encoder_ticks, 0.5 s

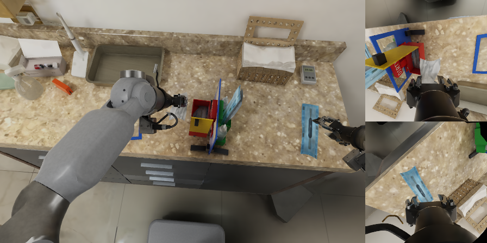R joints -72 -22 53 90 -1 39 -57, 542 -445 91, 56 8 -83, 48 78 40, 70. L joints -101 -77 129 -90 -11 -43 12, 575 67 141, 46 -31 -83, 10 95 -30, 50. Camera 176 24 821, 43 3 -90, 8 -100 0
1228,1797,2646,3072,2037,2495,1404,70,897,1175,3514,1026,1920,1561,2190,50

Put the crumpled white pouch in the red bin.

1257,1866,2649,3129,1841,2569,1470,70,1003,1167,3367,1137,1779,1518,2415,7
